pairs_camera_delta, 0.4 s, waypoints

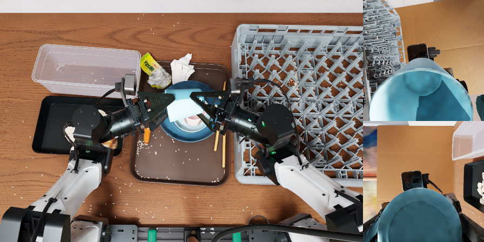R 33 -43 713, -91 -38 15, 1 35 94, 63. L -29 -38 709, 93 -36 11, 4 -21 -98, 96. Camera 913, 0 -34 -94

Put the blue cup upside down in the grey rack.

R: position x=+64 y=-7 z=+5 rotation rx=-0.3 ry=+4.2 rz=-1.7 grip=-40 | L: position x=-47 y=+12 z=+5 rotation rx=+5.2 ry=-3.1 rz=+0.7 grip=+1
